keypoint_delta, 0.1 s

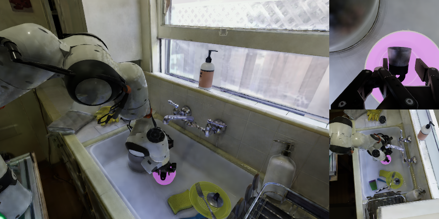R 6 702 599, 10 95 29, 99 -8 -9, 51. Camera 559, 1 47 88, 100 -1 0

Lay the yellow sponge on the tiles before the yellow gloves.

R498483494504499500495500501
